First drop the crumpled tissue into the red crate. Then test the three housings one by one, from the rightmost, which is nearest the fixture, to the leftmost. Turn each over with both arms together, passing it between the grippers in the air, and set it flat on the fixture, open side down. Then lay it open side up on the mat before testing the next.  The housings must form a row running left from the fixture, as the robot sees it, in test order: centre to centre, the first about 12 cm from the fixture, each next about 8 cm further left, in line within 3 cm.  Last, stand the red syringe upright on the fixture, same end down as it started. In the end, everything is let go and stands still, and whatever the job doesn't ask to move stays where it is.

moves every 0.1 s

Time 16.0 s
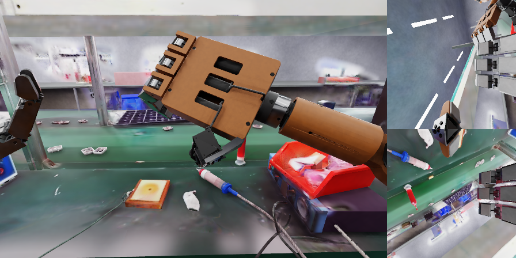C520 R498533338518572567514565426075e623498279 L410500328527410535596523485069e317551260 E500521

R494499509497504504500e490504510
R491501518494509507500e480508519
R490508524490515509500e471512527
R492521525485519508500e463517531
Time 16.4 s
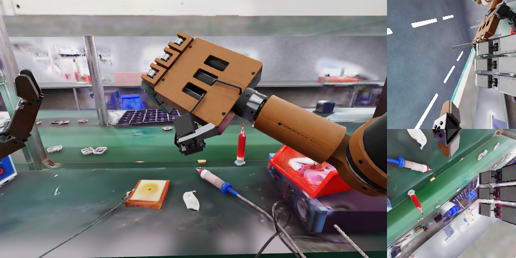C520 R495534347520581555494558419075e614502287 L410500328527410535596523485069e317551260 E500521

R495537521482521505500e459522532
R500554511478522501500e457527532
R505564498476521496500e457529527
R508569484474518492500e460529522
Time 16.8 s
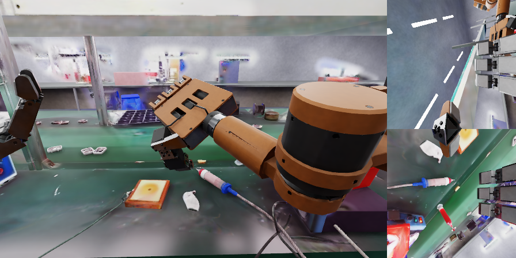C520 R497557350534592519466531411075e598512299 L410500328527410535596523485069e317551259 E500521

R510561475477514490500e466526517
R508548473481510490500e473521511
R505530481488505494500e484513506
R501511491495501498500e495505502
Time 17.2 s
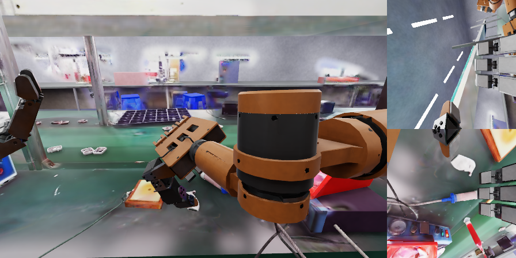C520 R499574341545589492458513410075e588519304 L410500328527410535596523485069e317551259 E500521

R500502498
hold
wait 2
R501509504e500505503
R502525510e503513508
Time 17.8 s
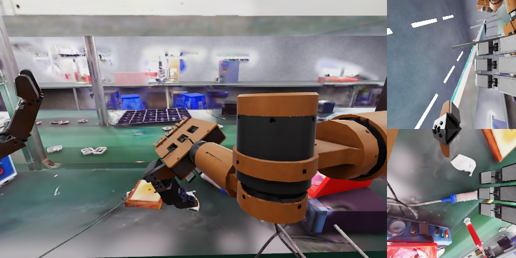C520 R500576342545589492458514410075e588521305 L410500328527410535596523485069e317551259 E500521

R503528511501499500500e503514508
R502515505e503508504
R500503501
hold
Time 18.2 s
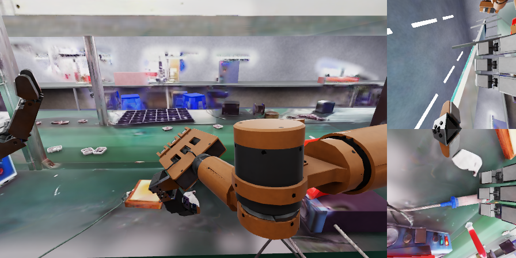C520 R501582344546589493458514410075e588524307 L410500328527410535596523485069e317551259 E500521

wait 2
R500503500
R499505501500499500500
R499505501
R500505500
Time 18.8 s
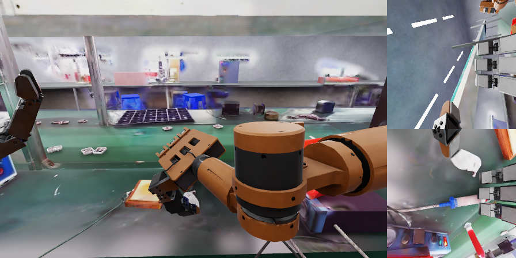C520 R500583345546589494459515410075e589524307 L410500328527410535596523485069e317551259 E500521

R500504499
R500503500
R500503500
R500503500
